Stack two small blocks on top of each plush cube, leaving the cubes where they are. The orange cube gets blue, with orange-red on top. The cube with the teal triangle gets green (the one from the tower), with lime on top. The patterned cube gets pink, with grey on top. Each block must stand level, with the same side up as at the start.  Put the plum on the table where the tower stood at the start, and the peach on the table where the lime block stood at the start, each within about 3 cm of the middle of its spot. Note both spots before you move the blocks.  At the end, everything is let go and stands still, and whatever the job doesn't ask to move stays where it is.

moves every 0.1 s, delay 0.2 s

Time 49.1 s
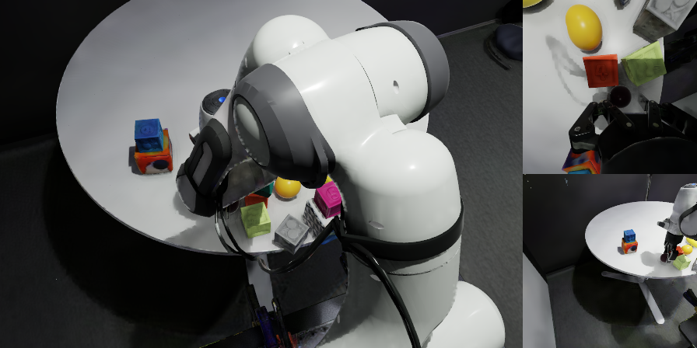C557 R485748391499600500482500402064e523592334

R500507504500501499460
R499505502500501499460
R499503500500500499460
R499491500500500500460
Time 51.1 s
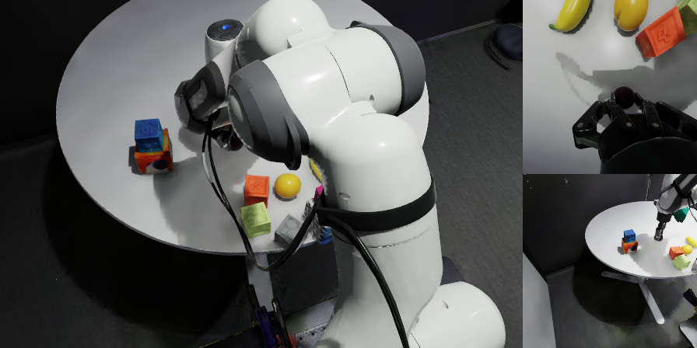C557 R487743432501600503437503422050e521603346

R494506500497502502490
R494500499498502502490
R495497498498502502490
R495496497498502502490
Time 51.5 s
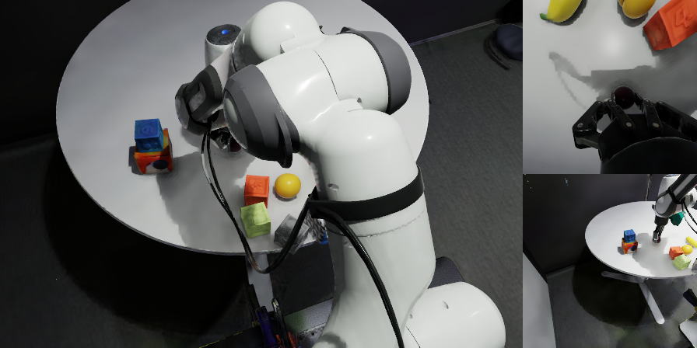C557 R487749435502600502436503423050e520608349

R495497496497501502490
R496497496498501502490
R497497496
R497498497
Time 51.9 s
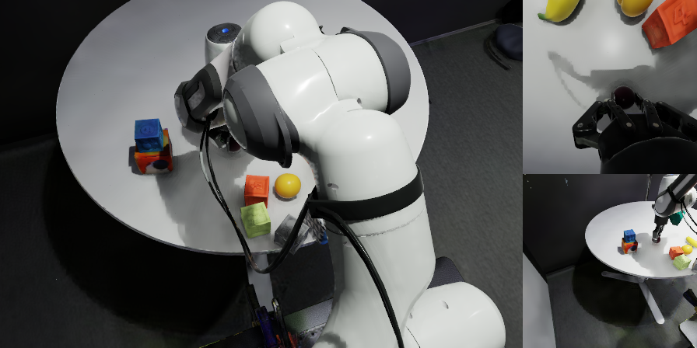C557 R486748435501600501434502425050e520608350

R498498497
R498498497
R499498498
R500498498
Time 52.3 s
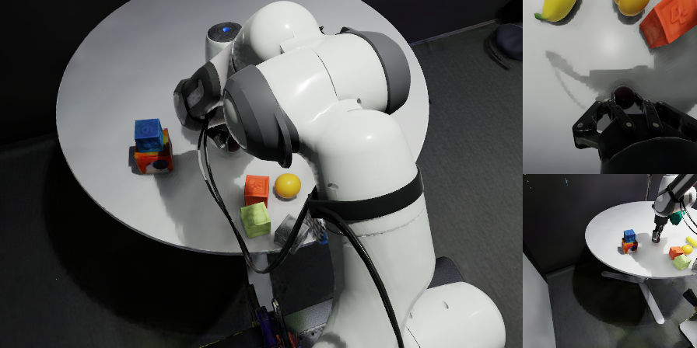C557 R486748435500600500434500425050e520608350

R501498499
R501498499
R501498499
R501499498
R501499498
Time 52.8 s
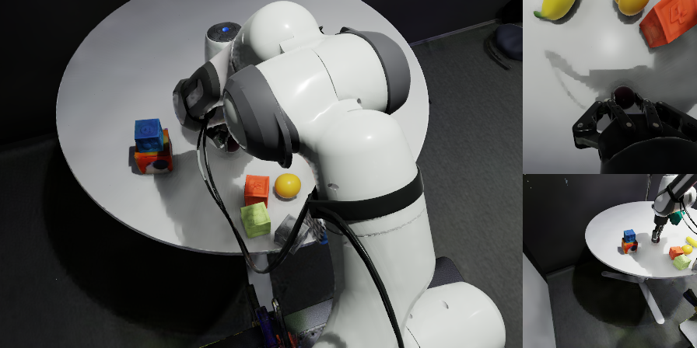C557 R485748435500600500434500424050e520608349

R501500498
R501500498
R501500498
hold
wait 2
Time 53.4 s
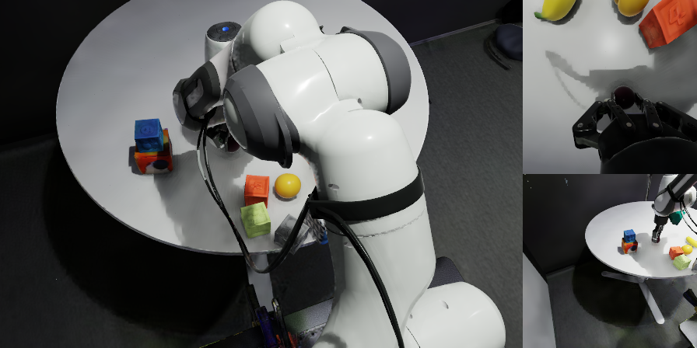C557 R486748434500600500434500424050e520608349

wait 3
R500505502
R499510503
R499510504500500500514
R499510504500500500505
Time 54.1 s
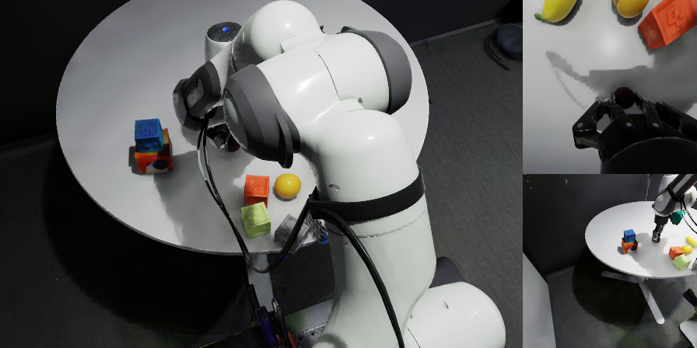C557 R486748434500600500434500424050e520608349

R499509505500500500531
R499509505500500500525
R499498505500500500522
R499486505500500500513
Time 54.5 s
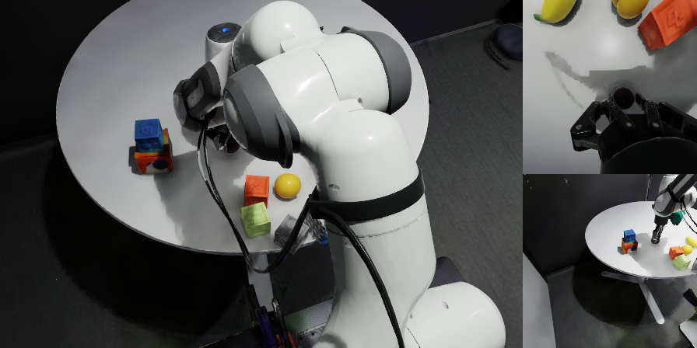C557 R486748434500600500434500424062e520608349

R500472500500501500505
R502461493500502500500
R508458473500507500500
R514459455500512500500
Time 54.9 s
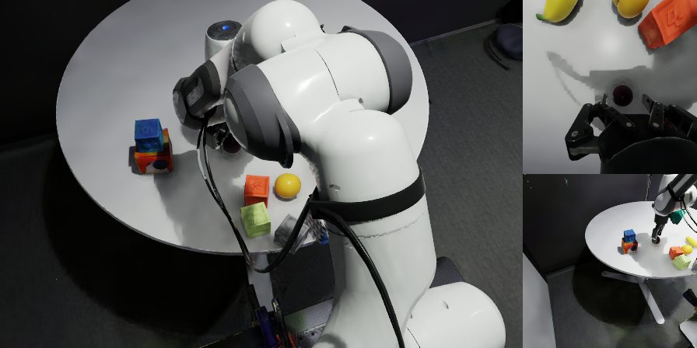C557 R485746434500600500434500425080e520606348

R519469434499519499500
R522478423500524499500
R524485419501527499500
R525489417501528499500
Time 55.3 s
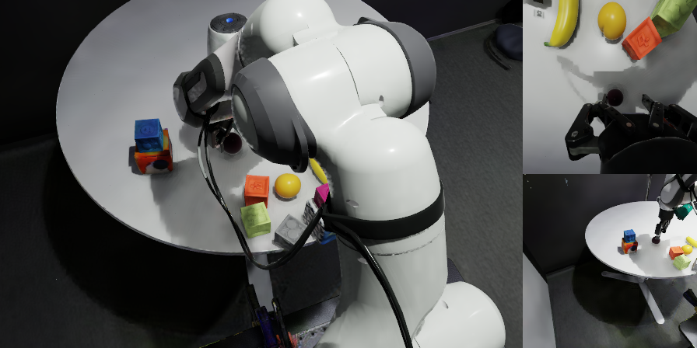C557 R488737425499600499426499432080e523597341

R526490419502528500500
R526490421502527500500
R523492429502522500500
R520494436502518500500
